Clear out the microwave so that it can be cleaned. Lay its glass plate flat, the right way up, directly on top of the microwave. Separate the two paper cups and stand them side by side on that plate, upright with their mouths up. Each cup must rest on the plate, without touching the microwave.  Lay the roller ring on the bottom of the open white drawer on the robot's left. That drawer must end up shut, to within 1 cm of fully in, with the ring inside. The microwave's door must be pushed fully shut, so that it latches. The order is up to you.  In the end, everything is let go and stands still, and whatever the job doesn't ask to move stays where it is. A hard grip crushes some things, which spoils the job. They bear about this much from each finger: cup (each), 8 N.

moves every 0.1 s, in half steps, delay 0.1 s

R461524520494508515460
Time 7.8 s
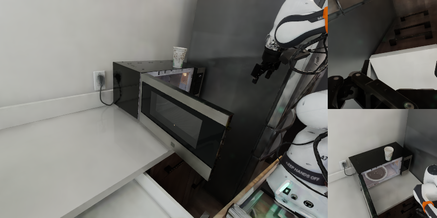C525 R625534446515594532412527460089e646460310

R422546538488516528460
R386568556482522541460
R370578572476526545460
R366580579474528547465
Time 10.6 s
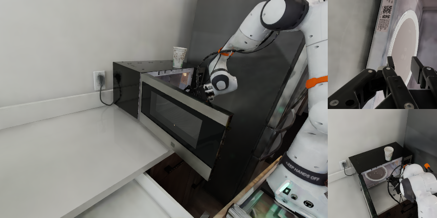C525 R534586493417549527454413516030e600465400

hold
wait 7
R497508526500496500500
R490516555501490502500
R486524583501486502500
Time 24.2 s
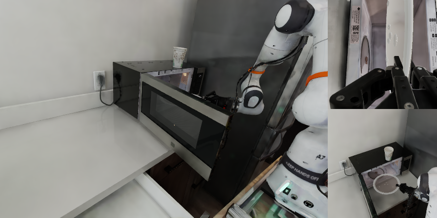C525 R564574472403504523496400503012e624463404

R539348397507512512490
R511326412507512512490
R485312429506512514490
R473310444502514513490
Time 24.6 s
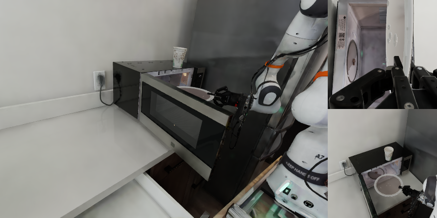C525 R568557460404500527500400500012e629452384

R465310456502516513490
R462312460500516513490
R474358469501514511490
R490404478499512510490
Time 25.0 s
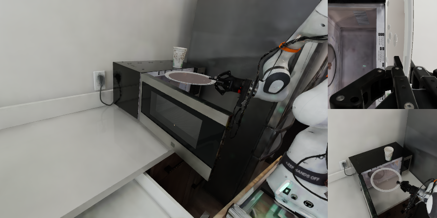C525 R562537455405498530502400498012e631446361

R503446488499510510490
R508470500497508510490
R508478509498508508490
R506476514498508508490
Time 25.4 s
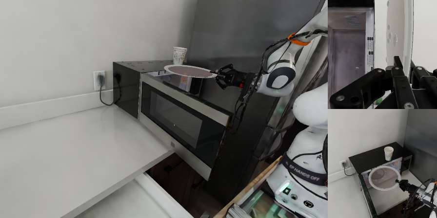C525 R561531451405497532502400498012e632446348

R506476514500506508490
R504480507500504506490
R501484502
R500490500
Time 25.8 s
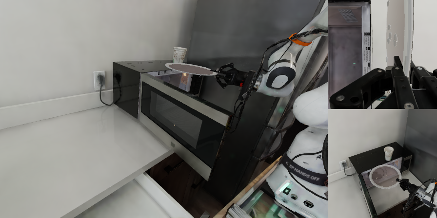C525 R562528454407495535505400499012e633446347

R499494498
hold
hold
hold
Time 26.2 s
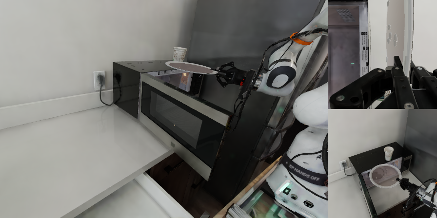C525 R562527453407494535506400498011e633446347

hold
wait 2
R460500524500504500490
R419500547500508500490
R380504567501510498490
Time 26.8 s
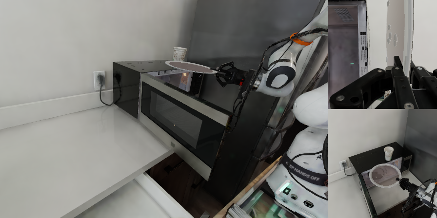C525 R559526455408491538509400499011e632446348

R358514579502510494490
R350524585502510492490
R350532591502510492490
R354538593503512490490
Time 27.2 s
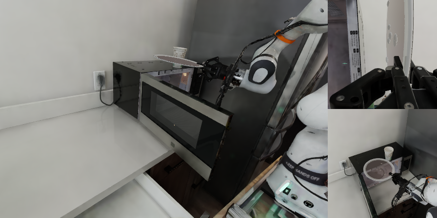C525 R543523462410490543511401499011e629445354

R356544593501512490490
R355546591501512490490
R354548586501512490490
R362554578503510490490
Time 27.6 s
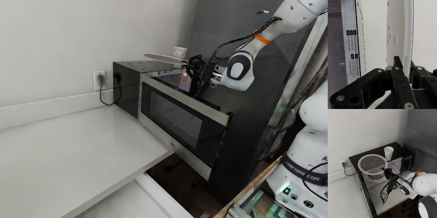C525 R524525473413490549511401498011e621447367

R370562572503510490490
R403570555501506490490
R432576538501504490490
R457576525501502490490
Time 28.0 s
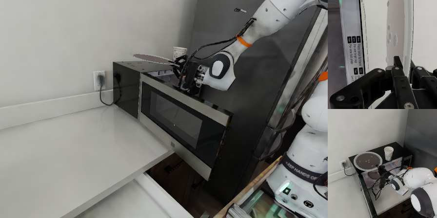C525 R509529481416490553511401498011e613451379

R473572515503500490490
R477554508505498491490
R479538502504498493490
R480526503506498493490
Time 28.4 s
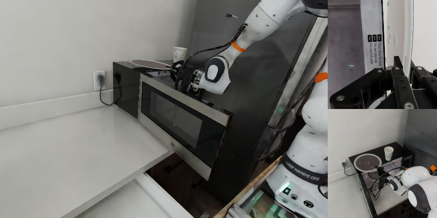C525 R507536484416492554509400500011e610453384

R481520501506498495490
R482520499506498495490
R482520499506498495490
R484520499504498495490
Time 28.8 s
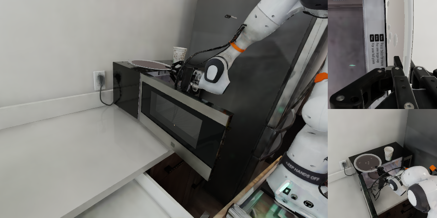C525 R507537484416493554508400499011e609454385

R485516500
R494510500
R499504502
R504504501
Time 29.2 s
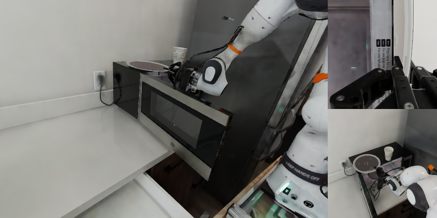C525 R504538484416493554507400497011e608455386

R504504499
R504504499
R503504497
R503504497
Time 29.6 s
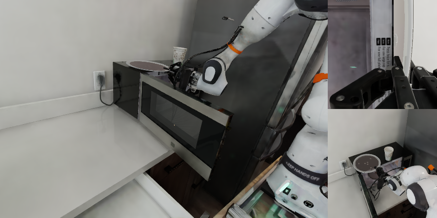C525 R504538484416493554507400497011e608455387

R501504496
R501504496
R501504496
R501504496
R501504496499500498536
R501504496499500498536
R501504496499500498535
R504510495499500498526
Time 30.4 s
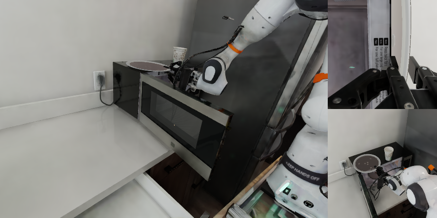C525 R504537484416492554507400496026e608455387

R504516495497500497516
R506518495497500497506
R503516497
R502512499
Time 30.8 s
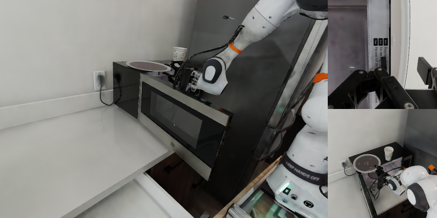C525 R504538484416493554507400497047e608455386

R500506500
hold
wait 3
R520504487
R541506474
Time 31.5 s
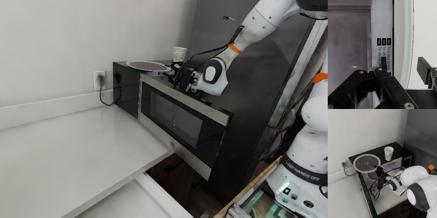C525 R505539484416494554506400497047e609455386

R561504464
R572496452
R574472455507492492500
R570452460512488481500
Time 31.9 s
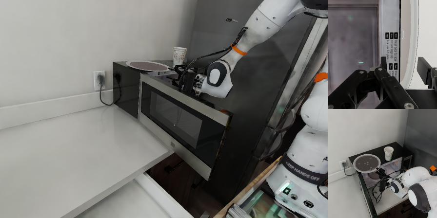C525 R511542481416496555504400499047e611453384

R548426485516482467500
R528410504515480456500
R509402519517478451500
R495398530517478449500
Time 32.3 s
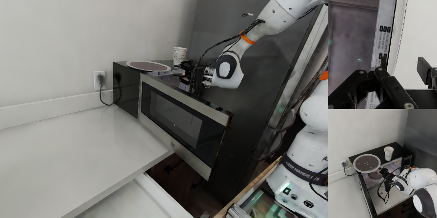C525 R518535479412508547486401491047e616449375

R489404536517480449500
R484414539515480448500
R480420538515480448500
R478424539516480446500
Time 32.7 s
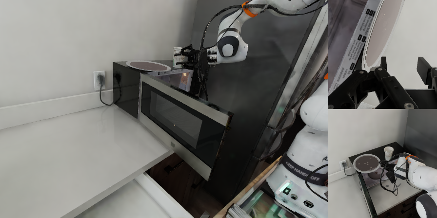C525 R518521484412528539462410479047e619447369

R479426544516482446500
R480430548516482446500
R482438553513484448500
R486448561513486448500
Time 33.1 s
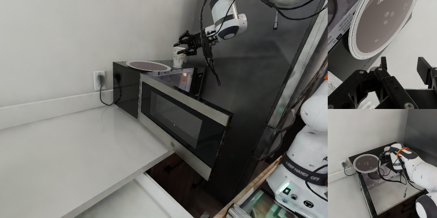C525 R517508490421552533438430464047e618447369

R491462572514488446500
R497472580514488446500
R507486590512488445500
R517496599510490445500
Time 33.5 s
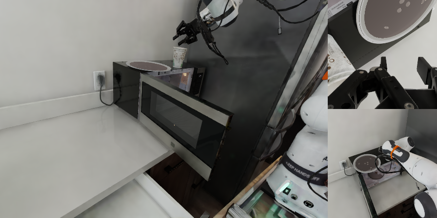C525 R517500498435567536425451455047e617449373

R526512612511494443500
R532522620513498441500
R532528626515500442500
R532532626515500442500
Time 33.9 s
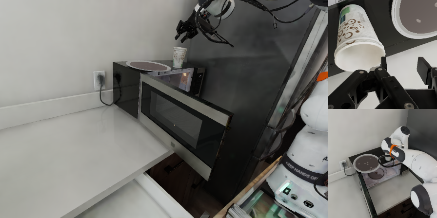C525 R523499512455579541417479449047e612452383

R517526592509502457500
R506520558503502474500
R497514530500502487500
R499510512496502491500
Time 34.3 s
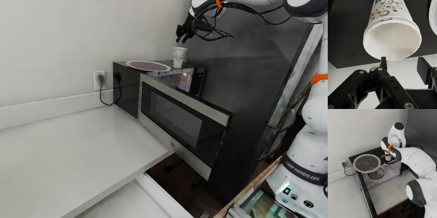C525 R526502525469583547415498448047e607458392

R503510505496502493500
R504512501496502493500
R501512502497502495500
R499510502
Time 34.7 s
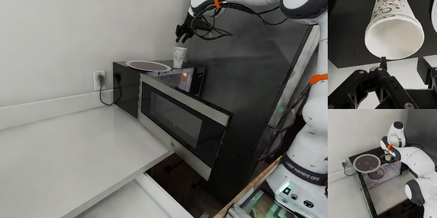C525 R526502525472584546415500448047e606459393

R499508502
hold
hold
hold
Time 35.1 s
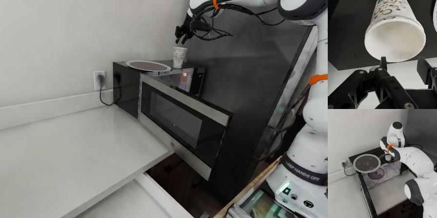C525 R525503526473585546414500449047e605460394

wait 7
R514504496
R526510495500502500500
R526522497
R520532497
R511538497
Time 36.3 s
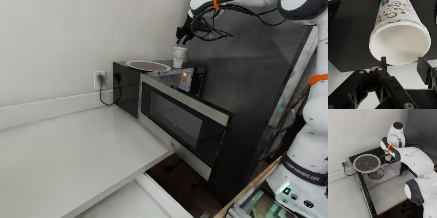C525 R528505526474585546414501450047e606460394

R505540497
R503530497
R502524499
R502520501
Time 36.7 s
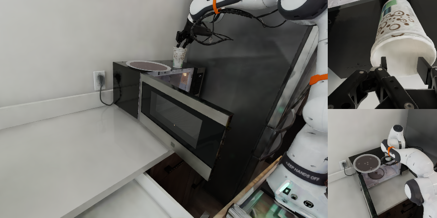C525 R528510526474586545414501450047e606460394

R502520501
R501520502
R501520502
R501520502
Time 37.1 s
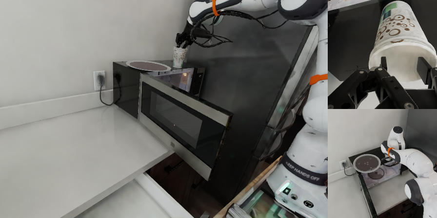C525 R528513526474585545414501450047e606460394

R501524502
R501526502
R501524502
R503522503
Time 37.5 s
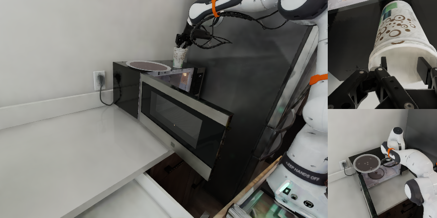C525 R528514526474585546414501450047e606460394

R503520503
R503518503
R503518503
R501516502
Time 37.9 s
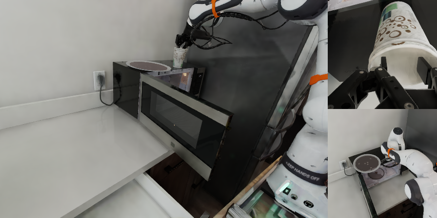C525 R528514526474585546414501450047e606460394

R502516501
R502514499
R504512499
R505512497
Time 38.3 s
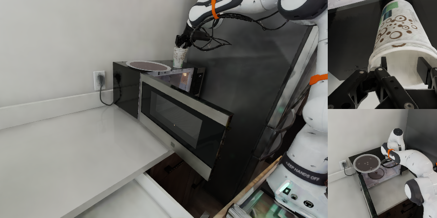C525 R528515527473584547414501450047e606460394

R503510497
R504510495
R502510494
R502510494
R502510494
R504510495
R504510495
R504510495
R502510494
R504510495
R506490495
R507472496
R507438496
R507404496500500500500
R501370496503500503500
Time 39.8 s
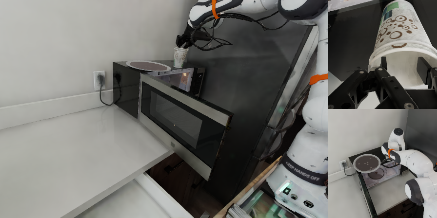C525 R529514527474584547413501450047e606459394

R495352494505498504500
R493348494505498504500
R493350494505498504500
R491388495
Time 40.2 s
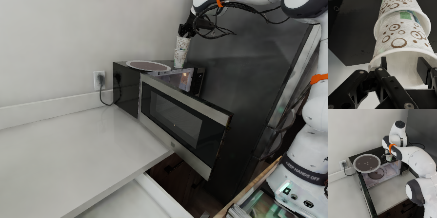C525 R530497527473583549413501451047e607458393

R490424497
R490456497
R490470499
R490472499
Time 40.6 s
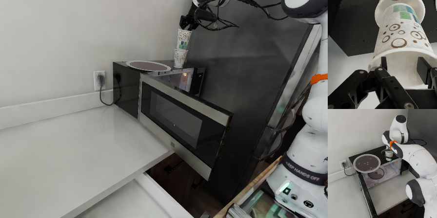C525 R530489527472582550413501451047e607458393

R490472499
R489474501
R491480502
R495490503
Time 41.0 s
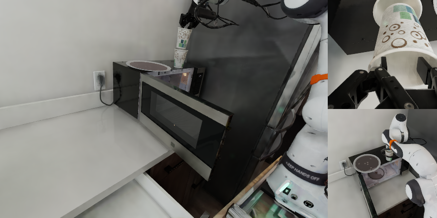C525 R529486527472582550413500450047e607459393

R497498503
hold
hold
hold
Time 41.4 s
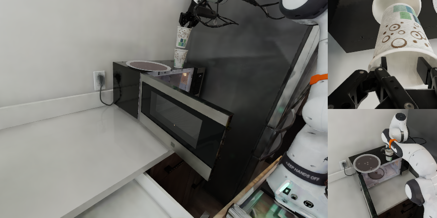C525 R529486527472582550413500450047e606459394

hold
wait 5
R469498470500494500500
R439498445500488500500
R410498422500484500500
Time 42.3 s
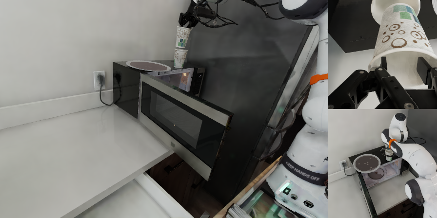C525 R527486526471582549414500449047e606459393

R400500408500482500500
R401508404501482498500
R409516406501484498500
R416532411501484496500
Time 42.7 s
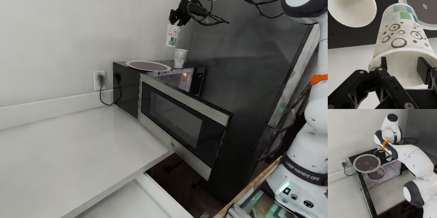C525 R510485514465582545420499440047e603459391

R420546416501486496500
R423558423503486497500
R424564426503488497500
R424568426503488497500
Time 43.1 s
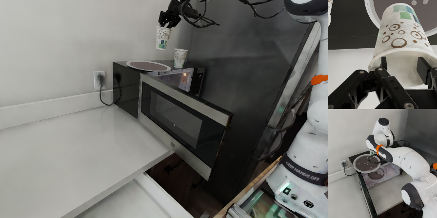C525 R496492501462583540427499432047e601458388

R424568426501488496500
R419568428501488496500
R418570432502488499500
R428568446502492499500
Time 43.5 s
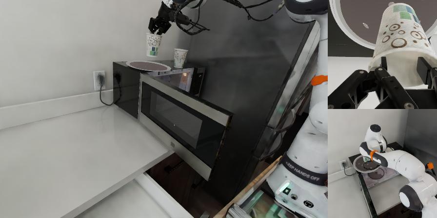C525 R483501488460585534434499425047e598459386

R442568458502496499500
R464558479
R483548495
R494538505504504501500
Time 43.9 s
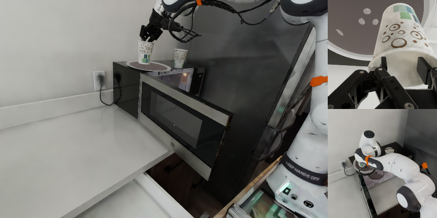C525 R474512481459586531438500421047e595460387

R500530506505506504500
R501520504505506504500
R503512505504506501500
R505508506504506501500
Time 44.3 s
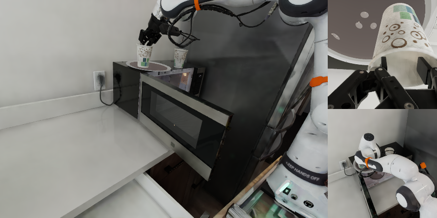C525 R474515481459585532438499421047e595461387

R505504506504506501500
R505504506504506501500
R505504506504506501500
R503504503504506501500
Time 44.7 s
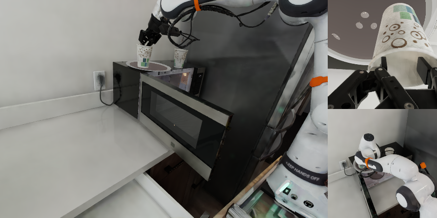C525 R474515481459585532438500422047e595461387

R504504501
R505504497
R506504495
R506504495
